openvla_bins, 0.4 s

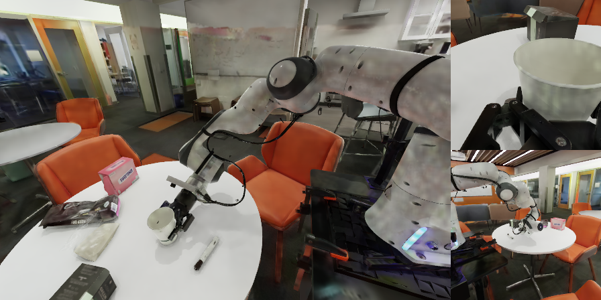R -219 289 624, -49 70 -53, -85 -22 48, 76. Camera 587, -4 -88 -48

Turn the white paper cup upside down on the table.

125 96 110 128 128 128 220
